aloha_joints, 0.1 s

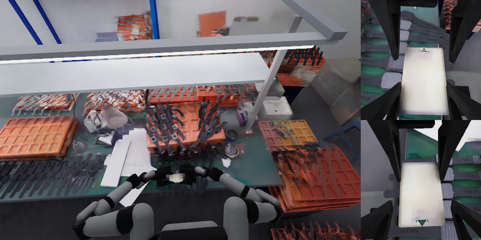R joints -16 53 -42 -128 11 26 -45, 362 20 109, 1 77 -64, 100 0 2, 69. L joints -21 67 -46 -119 23 2 -46, 361 71 104, 3 -82 -57, -100 -3 0, 53. Camera -47 31 1179, 63 -3 -78, -6 -100 -1
[-0.359, 1.169, -0.802, -2.070, 0.406, 0.038, -0.796, 0.59, -0.278, 0.918, -0.735, -2.235, 0.186, 0.459, -0.790, 0.77]

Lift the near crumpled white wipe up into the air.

[-0.359, 1.169, -0.802, -2.070, 0.406, 0.038, -0.796, 0.54, -0.283, 0.955, -0.714, -2.261, 0.215, 0.451, -0.797, 0.78]
